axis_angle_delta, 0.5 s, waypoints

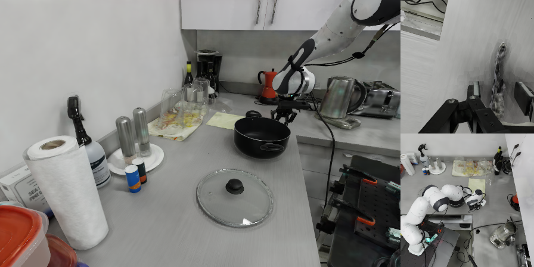R 522 -380 17, 0 1 -100, 81 58 1, 46. Camera 255 647 491, 56 -68 -47, -77 -64 1

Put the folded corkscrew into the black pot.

position: 0.1 -0.1 -0.3; rotation: -0.26 0.96 -0.12 0.6; gripper: 4.6
